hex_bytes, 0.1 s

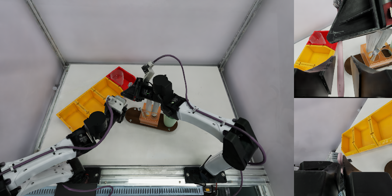R -88 585 414, -88 16 45, 40 75 52, 5. L -96 629 383, 43 10 90, 87 22 -44, 32. Camera 862, 2 83 55, 100 -3 0

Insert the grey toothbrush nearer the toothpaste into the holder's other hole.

800800800800800800FFB7FA7C775F7EC7E87FAA5A
